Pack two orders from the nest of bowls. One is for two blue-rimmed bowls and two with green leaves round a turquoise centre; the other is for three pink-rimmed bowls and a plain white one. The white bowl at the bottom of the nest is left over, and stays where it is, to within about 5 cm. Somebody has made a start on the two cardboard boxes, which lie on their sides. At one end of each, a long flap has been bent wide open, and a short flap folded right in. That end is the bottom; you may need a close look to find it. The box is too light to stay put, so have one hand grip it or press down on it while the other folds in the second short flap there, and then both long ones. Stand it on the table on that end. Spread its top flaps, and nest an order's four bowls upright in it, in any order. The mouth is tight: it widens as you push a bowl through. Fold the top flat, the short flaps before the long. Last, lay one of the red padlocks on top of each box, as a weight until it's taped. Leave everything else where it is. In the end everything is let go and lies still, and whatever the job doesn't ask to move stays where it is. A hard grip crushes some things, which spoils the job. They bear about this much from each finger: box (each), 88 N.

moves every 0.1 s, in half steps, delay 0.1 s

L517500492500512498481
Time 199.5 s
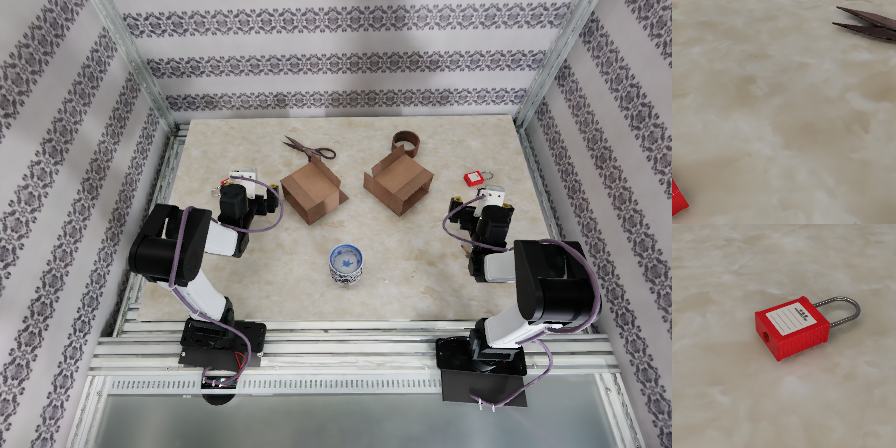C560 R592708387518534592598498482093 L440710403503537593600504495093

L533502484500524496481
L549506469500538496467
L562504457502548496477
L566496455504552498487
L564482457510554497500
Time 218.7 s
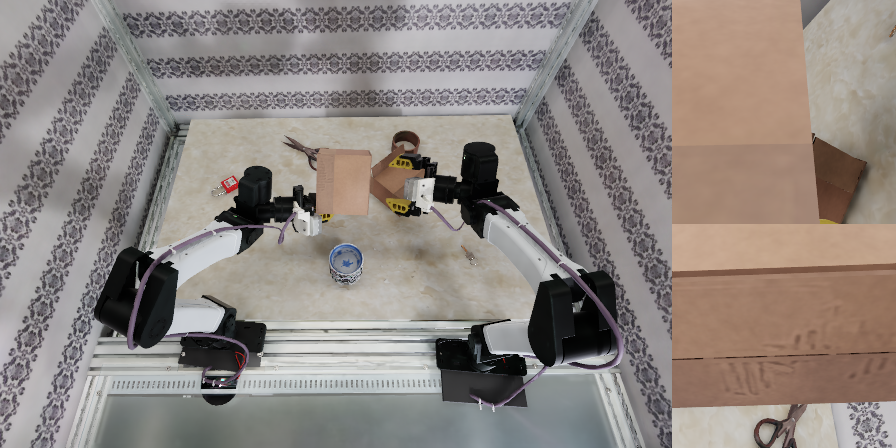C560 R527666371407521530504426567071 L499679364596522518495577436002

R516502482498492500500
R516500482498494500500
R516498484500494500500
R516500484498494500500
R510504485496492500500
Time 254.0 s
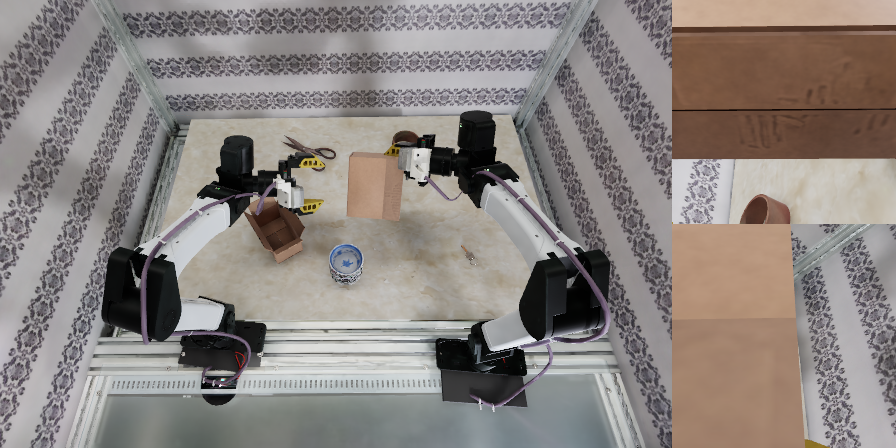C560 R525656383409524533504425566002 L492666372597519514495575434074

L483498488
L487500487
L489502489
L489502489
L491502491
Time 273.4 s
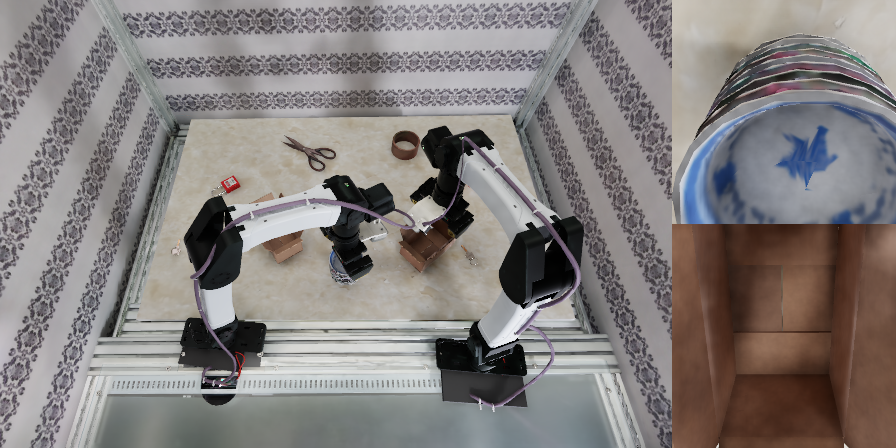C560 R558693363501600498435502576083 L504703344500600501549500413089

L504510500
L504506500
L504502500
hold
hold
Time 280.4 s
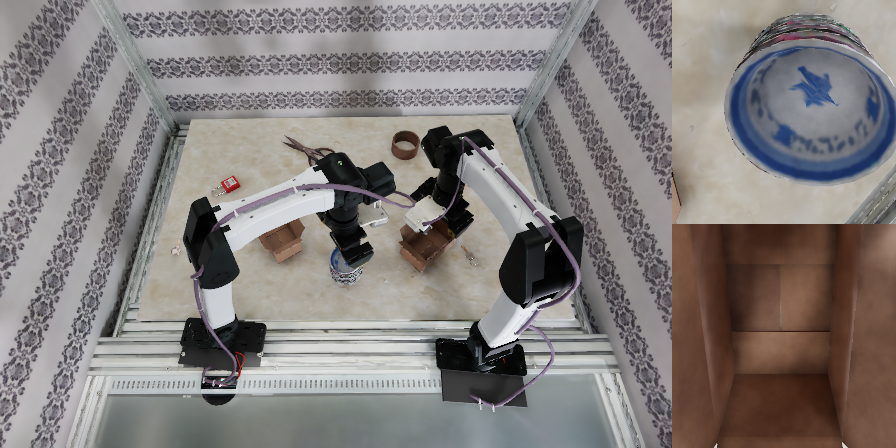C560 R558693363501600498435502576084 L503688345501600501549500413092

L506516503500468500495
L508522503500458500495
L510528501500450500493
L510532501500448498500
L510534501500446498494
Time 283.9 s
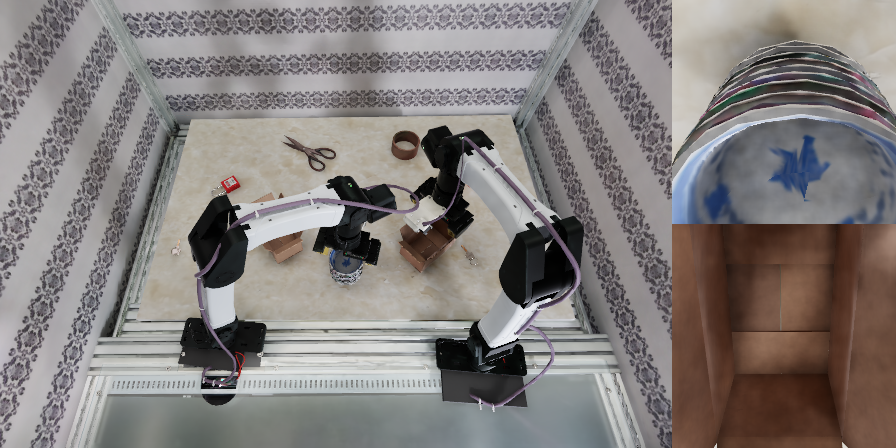C560 R558693363501600498435502576084 L504705344499600500597501474092

L500502500
L500508500
L500512500
L500510500
L500506502
L502504502
L502504502
hold
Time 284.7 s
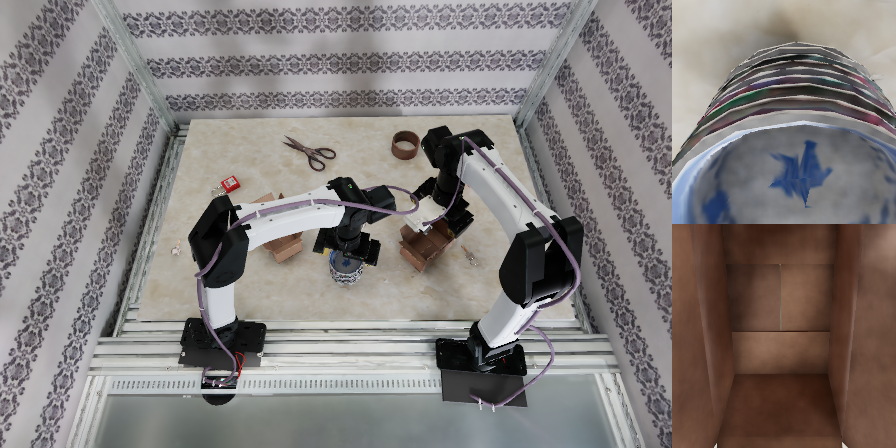C560 R558693363501600498435502576084 L504706344499600500597501474092

hold
hold
hold
hold
hold
L498500500500502500474
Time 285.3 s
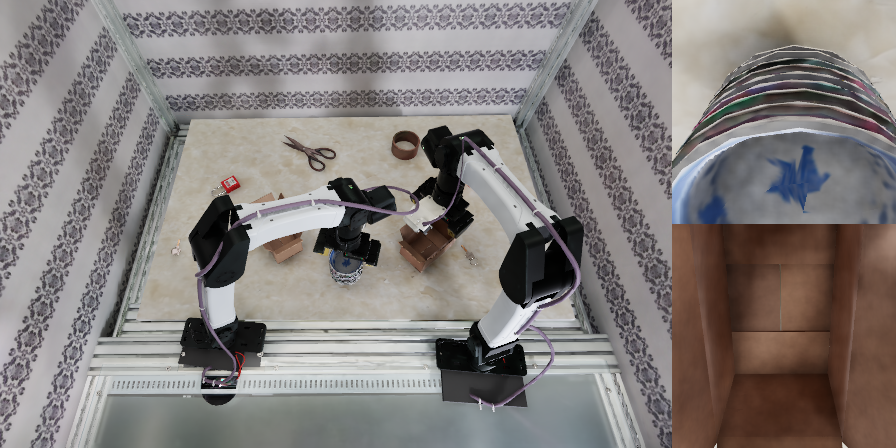C560 R558693363501600499435502576084 L505706344499600500597501474092

L498500500500502500474
L498500500500502500486
L498500500500500500489
L498500500500500500489
L500500500500500500489
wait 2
L489472495496500504490
L479444488495500509490
L466418502497510506490
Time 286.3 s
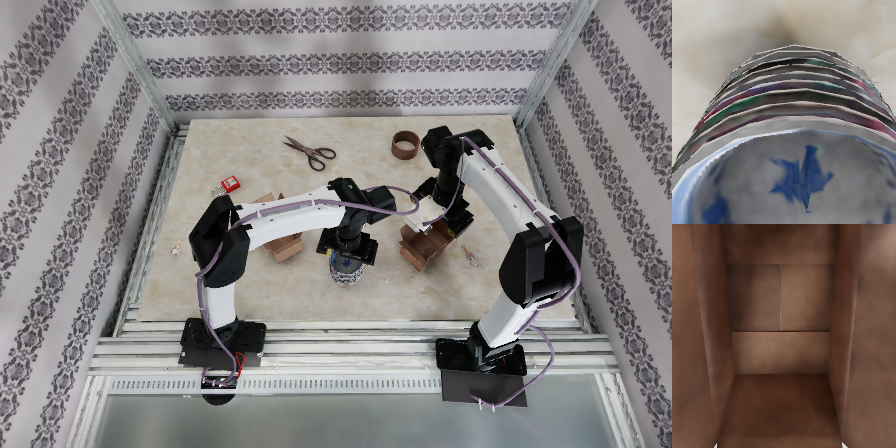C560 R558693363501600499435502576084 L504705344498600500597502474079

L456400519500520500490
L433420535502530498490
L414434545504538496490
L420444539503540494490
L419458531504544496490
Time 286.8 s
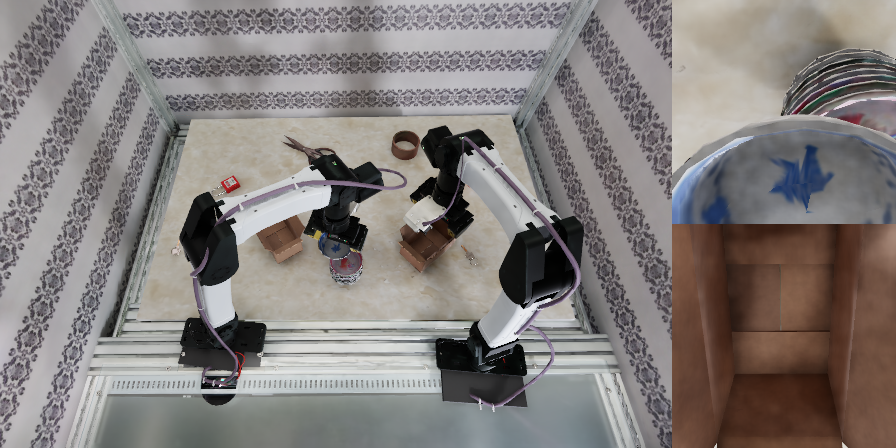C560 R558693363501600499435502576084 L496696351499600499593501464079

L419470529502548498490
L420476527500546500490
L419476533502546500490
L419474533502548498490
L423476528502546498490
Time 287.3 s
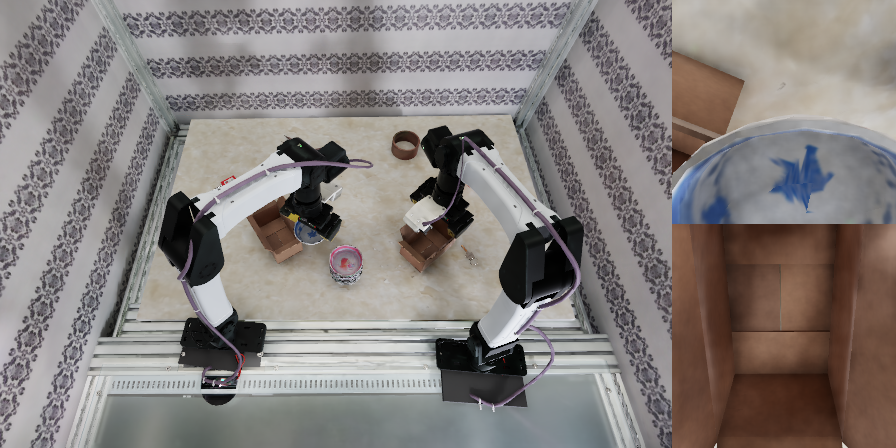C560 R558693363501600499435502576084 L482695359499600499583501445079

L423478532506546497490
L425480536508548497490
L430482540510548495490
L440498543512544495490
L454510539513540495490
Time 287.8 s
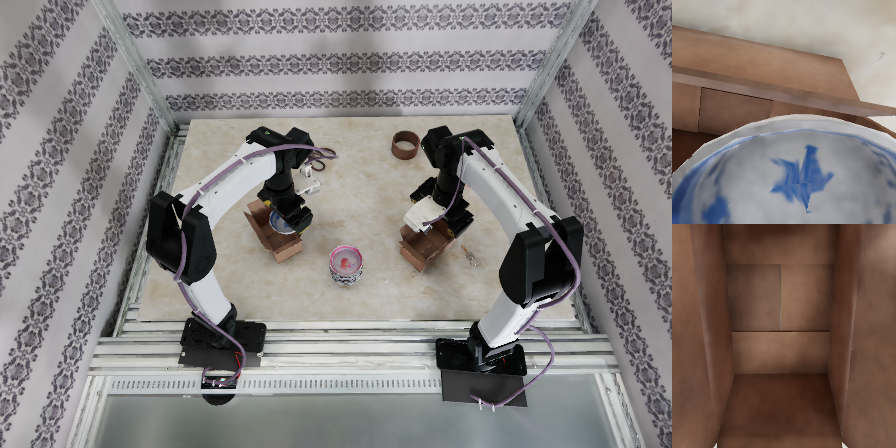C560 R558693363501600499435502576084 L467696367498600497569499428079

L465516534513534495490
L476508535515528494490
L485504526513520495490
L493502513512512497490
L496502504508508497490
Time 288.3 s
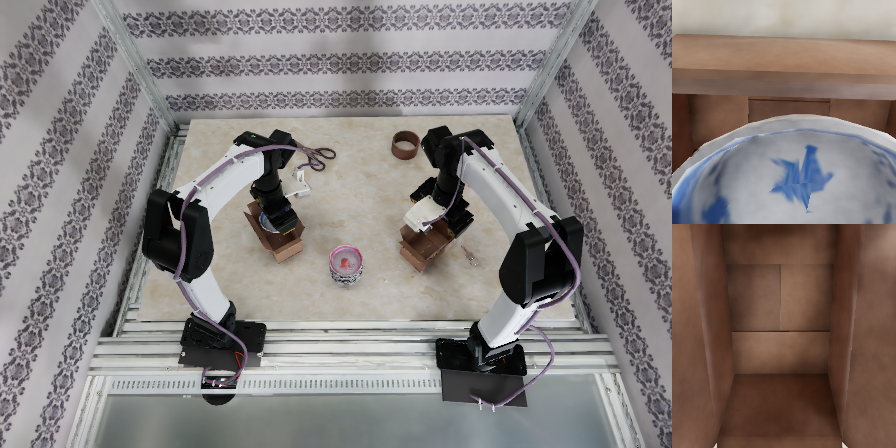C560 R558693363501600499435502576084 L460703371499600498557499418079

L496498502508504497490
L496494504508504497490
L496494504508502497490
L496494502506502497490
L496494502506502497490
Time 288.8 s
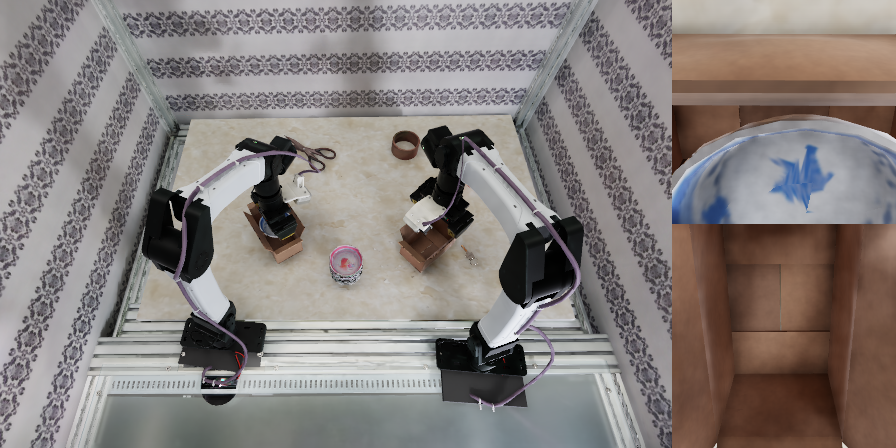C560 R558693363501600499435502576084 L459707370498600497555498417079

L496490504508502497490
L499486506508502497490
L499482508508500497490
L499480508508500497490
L499480508508500497490
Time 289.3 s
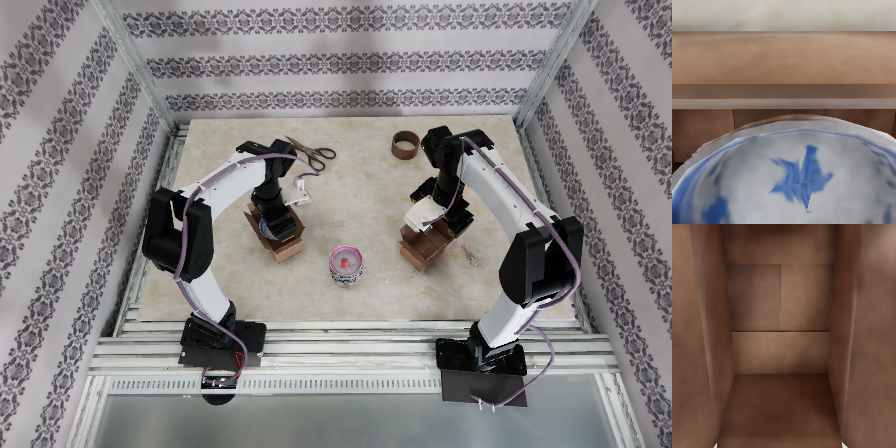C560 R558693363501600499435502576084 L459708369498600496555498416079

L499480508508500497490
L499480508508500497490
L499482508508500497490
L501486506506502499490
L501492506
L502496504
L502496504
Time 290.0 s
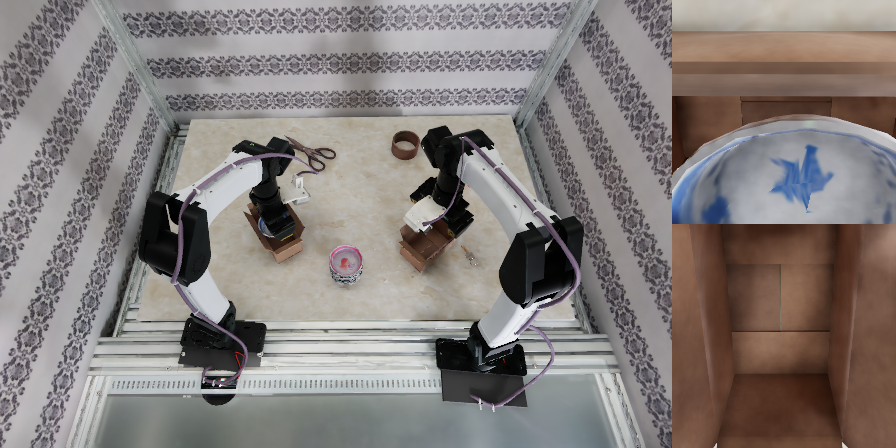C560 R558693363501600499435502576084 L459706370499600499555499416079

L500496504
L500498504
hold
hold
hold
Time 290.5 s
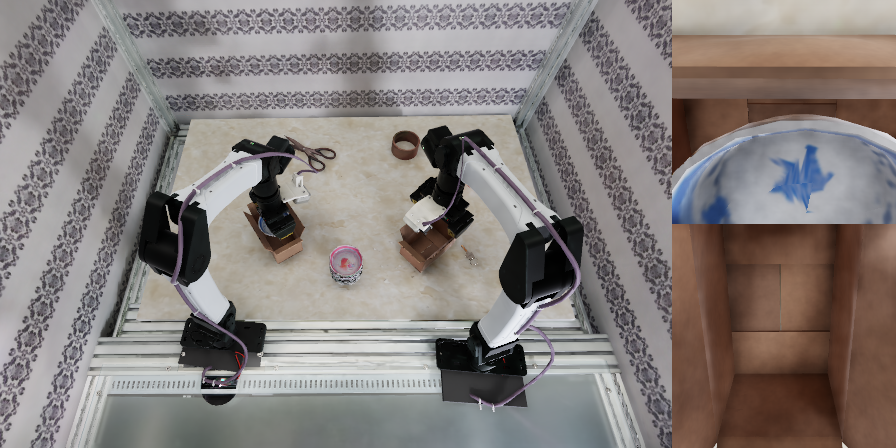C560 R558693363501600499435502576084 L459706370499600500554500416079

L502520502502500498490
L505538506506500497490
L502552500
L497558492
L499544494
L502536496500500498490
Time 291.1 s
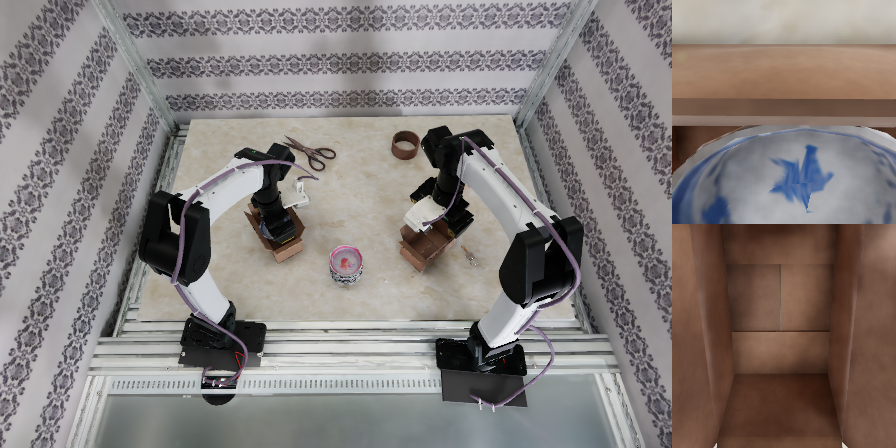C560 R558693363501600499435502576084 L459711370500600501554501416079

L501540494
L499544492
L499548488
L497552486494498501490
L496556482490498503490
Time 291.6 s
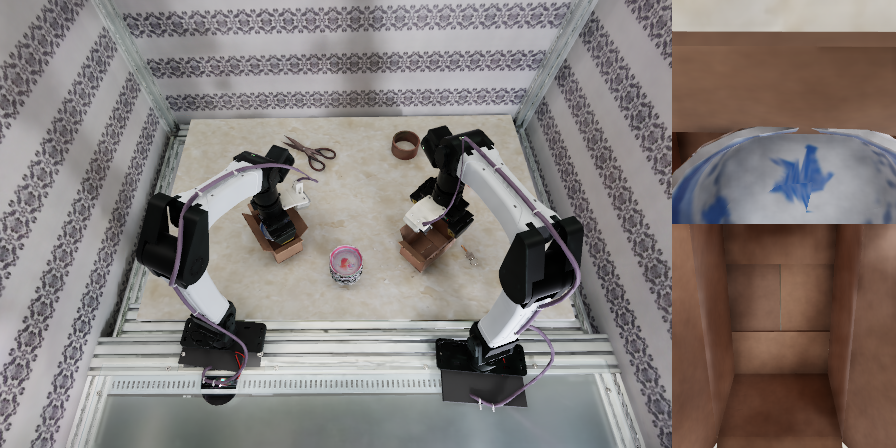C560 R558693363501600499435502576084 L459712370500600504554503416079

L494558481488498503490
L494558479488498503490
L494556479488498503490
L494548479486498503490
L498538484488498503490
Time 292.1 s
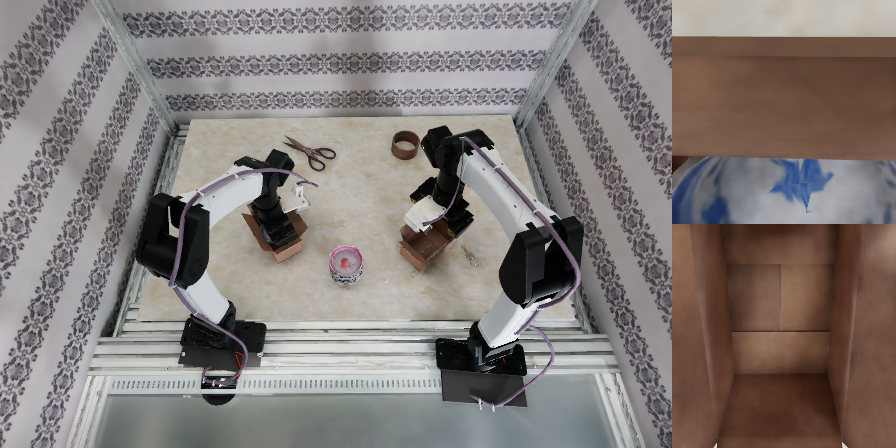C560 R558693363501600499435502576084 L458715370500600505554504416079

L498532484490498503490
L498530484490498503490
L496528484490498503490
L494528485490498503490
L494528485490498503490
R489500495500508500500 L497512488488498503514
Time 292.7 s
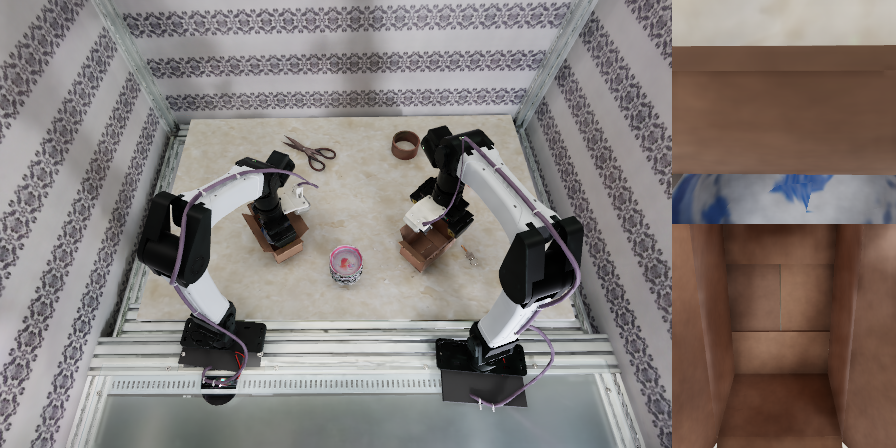C560 R558693363501600499435502576084 L458716370500600504554503416079

R477500492500516500500 L499496492486500503500
R460500484500532500507 L499492492486500503505
R443500478500542500507 L502496486486500501500
R437500475500550502506 L502480482488500501504
R437498475500556502500 L500462480488500499507
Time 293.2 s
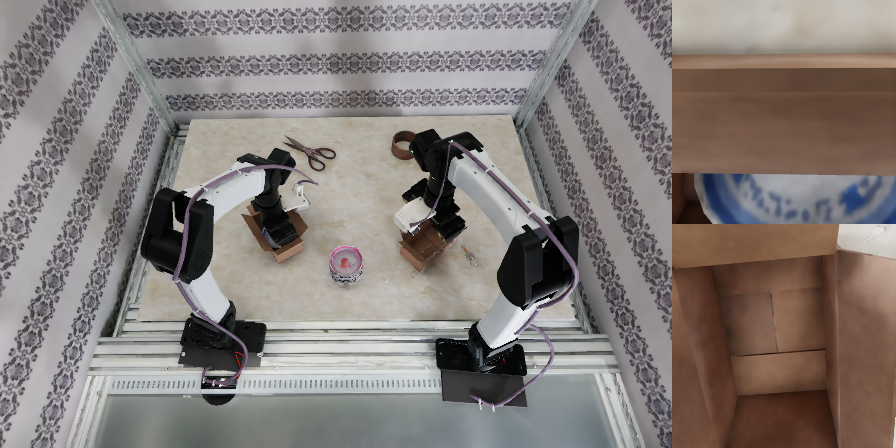C560 R552693360501600499443502582090 L458715371498600502554503416087

R437498477500560502500 L498446478488498501500
R435498477500562502500 L497440474488498501500
R435498479500562502500 L497422472488500501500
R438498481500562502500 L497408474490500499500
R454498487500550502500 L497418476492498499500
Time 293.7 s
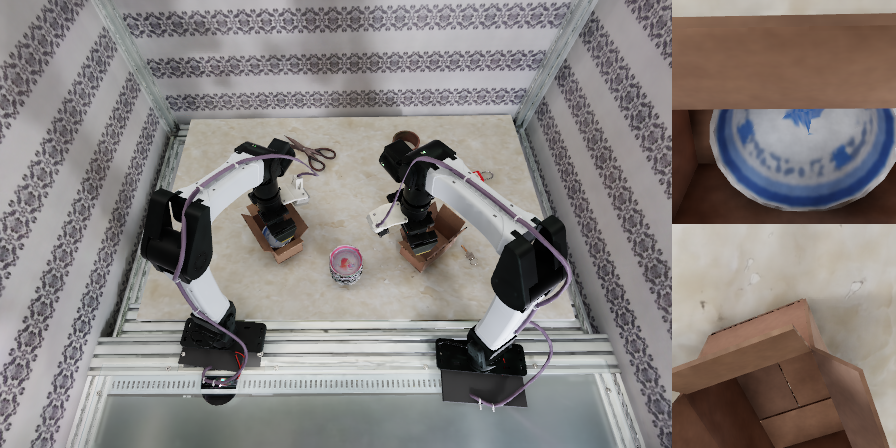C560 R539693355501600499471501596092 L458707371497600499554501416092

R454498485500550502500 L500428482496500496500
R448496481500552502500 L503434488500500496500
R437496477500556502500 L503446490
R433498475498558502500 L503460488
R437498475498560500500 L500476480
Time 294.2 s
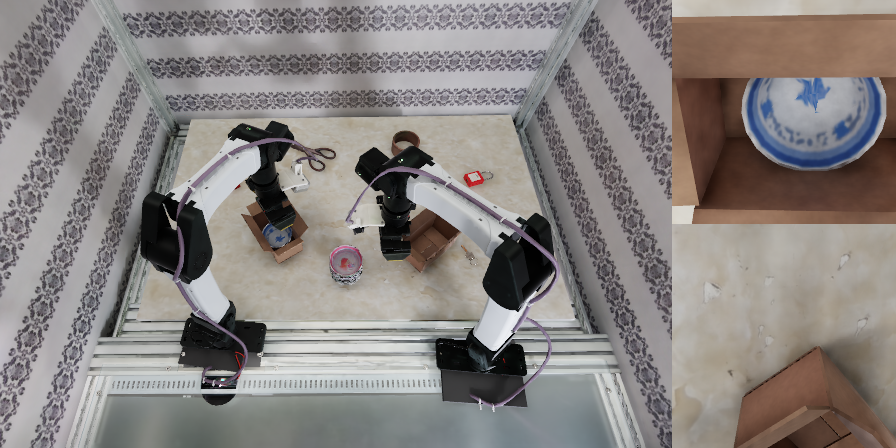C560 R529693352500600500498500600092 L459697373498600502554503416092

R439498474498562500500 L500478480
R438498470498562500500 L500478484
R443498472498560500500 L500478484
R462498480498548498500 L503478488
R468498483496542498500 L503482490
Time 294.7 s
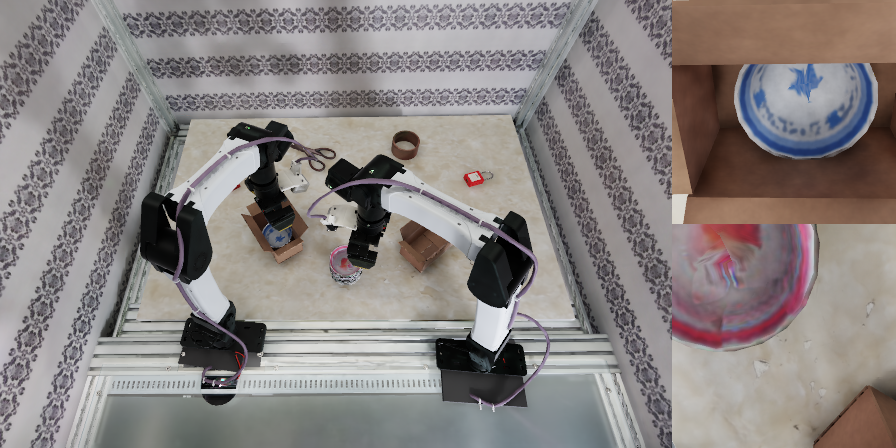C560 R516693347499600501528500596092 L458696372497600500554501416092

R472498485496538498500 L501490494
R470498483498534498500
R472500483498530498500
R480500486498522498500
R485500490498520500500
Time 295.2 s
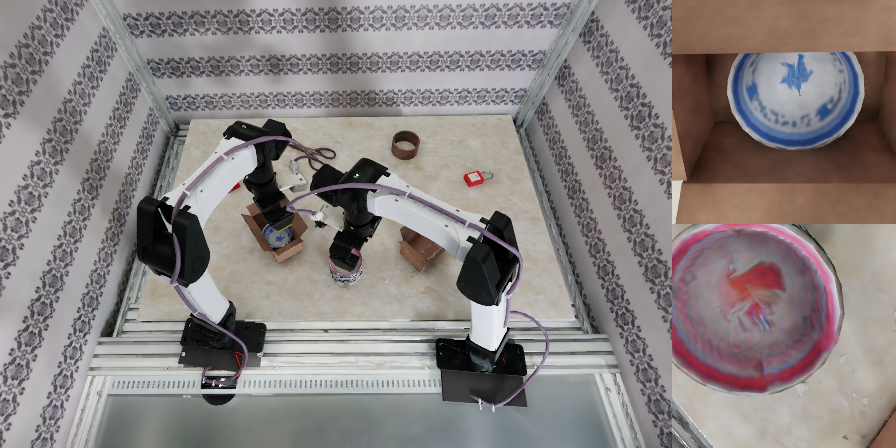C560 R510693345499600500546500589092 L459693370499600500554501416092

R485500490498518500500
R481498488498518500500
R479498488498516500500
R483500490498514500500
R489502493498512500500
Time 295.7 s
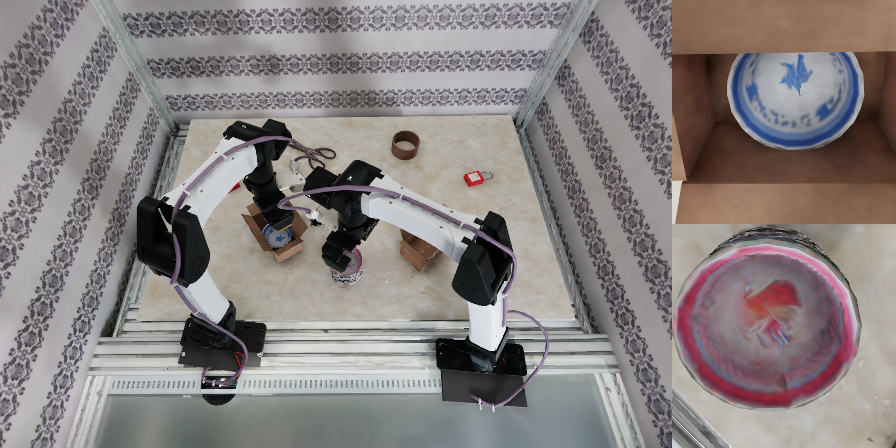C560 R507692344499600501554500584092 L459693370499600500554501416092

R493502495498508498500
R495500494
R495500494
R497500494
R497500494
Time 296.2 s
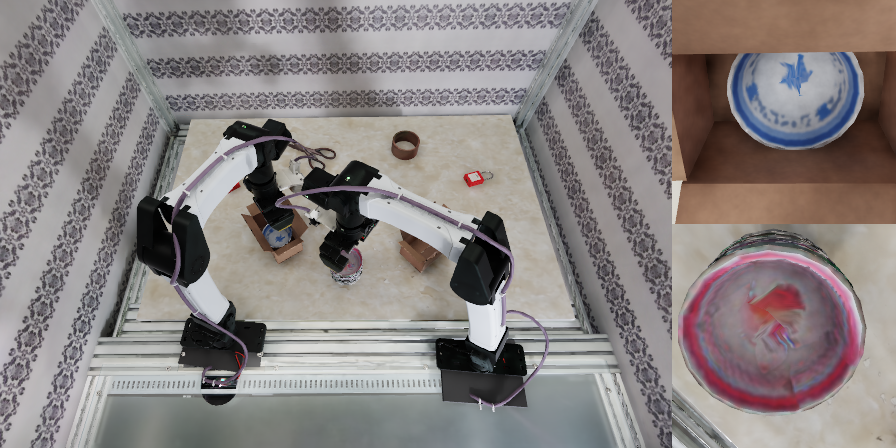C560 R506692344499600500556500583092 L459693370499600500554501416092

R497500494
R498500496
hold
hold
hold
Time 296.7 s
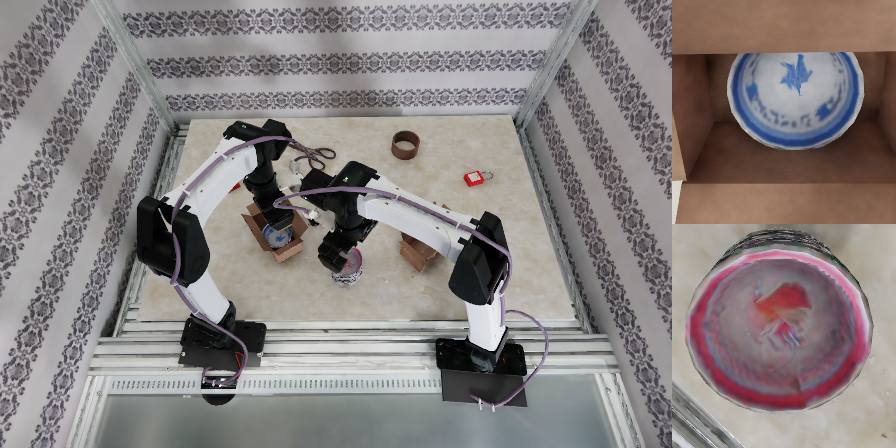C560 R506692343500600500557500582092 L459693370499600500554501416092

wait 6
R489516507502500504500
R475532515505500508500
R471550515505500508500
R473562515505500506500
R477562512
R477552511503500506500
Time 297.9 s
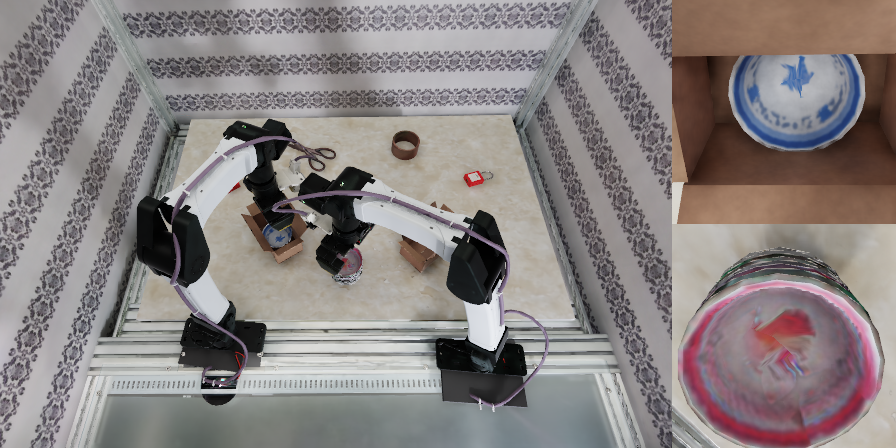C560 R504698344499600500557500582092 L459693371499600500554501416092

R481536510503500508500
R488530505
R494528503502500502500
R498528500
R500526500500500500500
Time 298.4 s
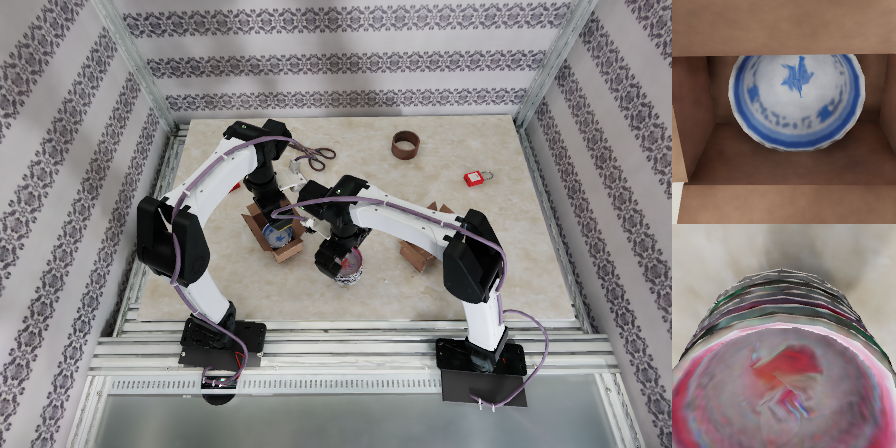C560 R503703345499600501557500582092 L459693371499600500554501416092

R502528498
R504528496498500500500
R502526498
R498520500
R496514502
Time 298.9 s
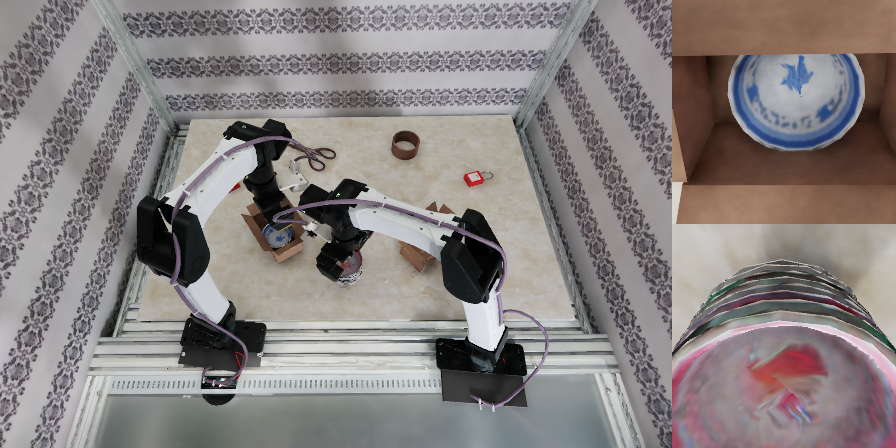C560 R504706344500600500557500582092 L459694371499600500554501416092

R496512502
R496512502
R496512502
R498510500
R498506500
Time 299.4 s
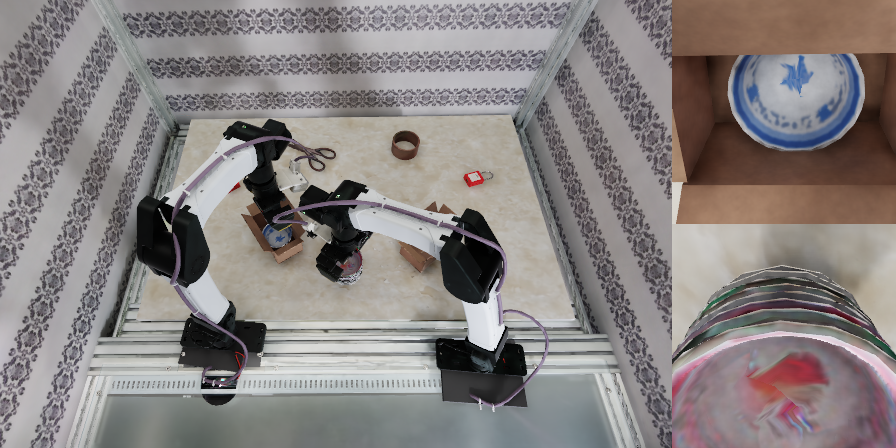C560 R504707344500600500557500582092 L459694370499600500554501416092

hold
hold
hold
hold
hold
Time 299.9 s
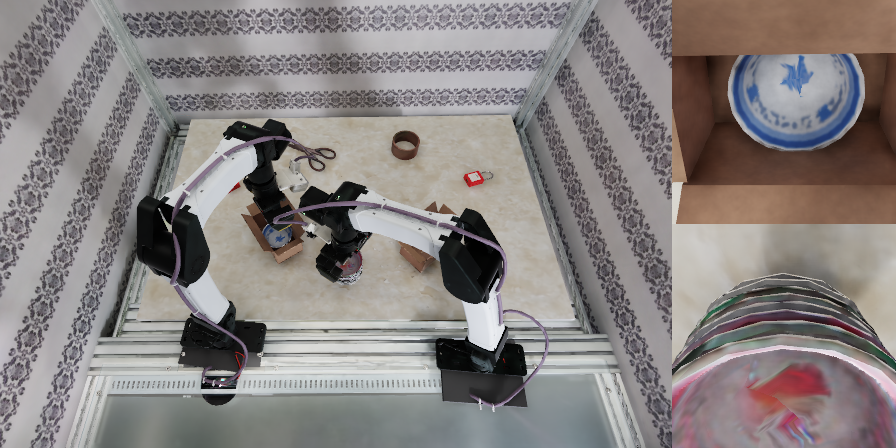C560 R503708344499600500557500582092 L459694370499600500554501416092

hold
R502498500500500498474
R502498500500500498474
R502498500500500498486
R502498500500500498487
R502498500500500498487
R502498500500500498487
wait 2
R511472493497500494490
R521446488495500490490
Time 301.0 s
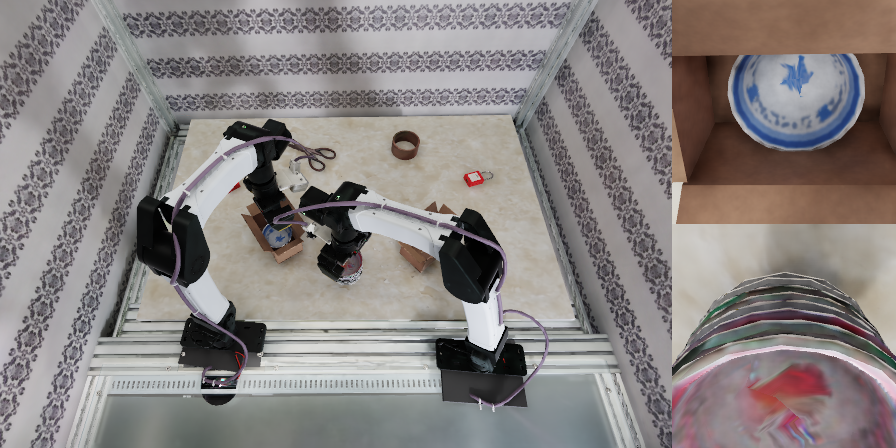C560 R504708344499600500557501582080 L459694370499600500554501416092

R536418500497504494490
R552408513500506500490
R575426522502508502490
R590436533505510506490
R592442532507508509490
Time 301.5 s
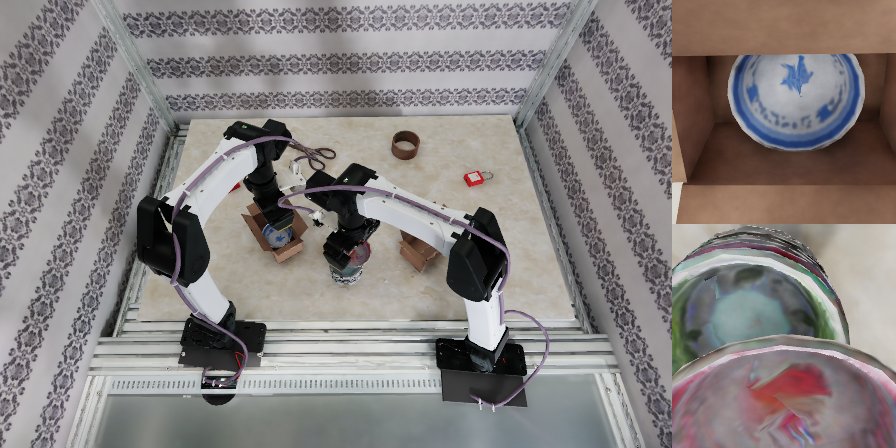C560 R510697347501600498561501579080 L459694371499600500554501416092

R593462524507506505490
R593478520504504502490
R591488520502504502490
R566488515
R564486515504500504490
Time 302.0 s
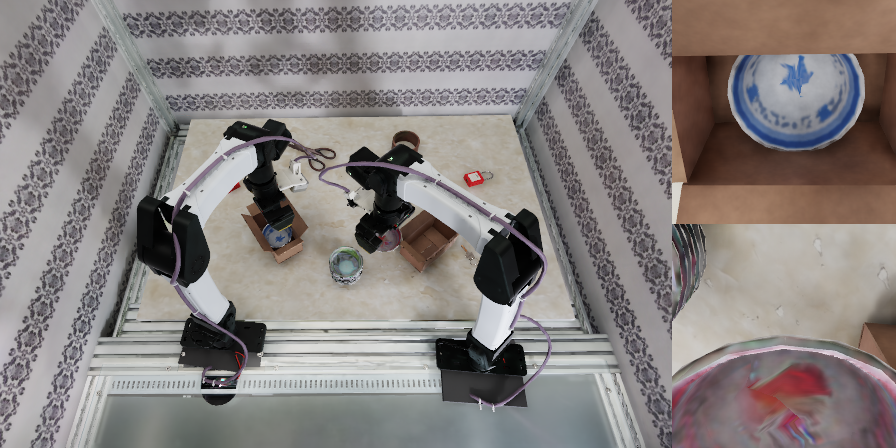C560 R528693353500600499569501572080 L459694371499600500554501416092

R566486517506498503490
R581488522504502504490
R564486519506500503490
R561490524509500505490
R563494523511498505490
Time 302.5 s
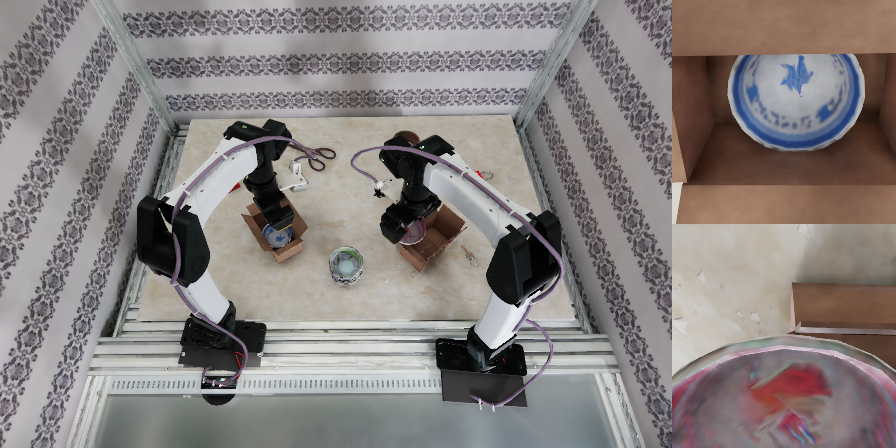C560 R541693358500600498574501568080 L459694371499600500554501416092

R574496532511500505490
R558492532513500507490
R544508532515498506490
R535522526515496506490
R533528527517496506490
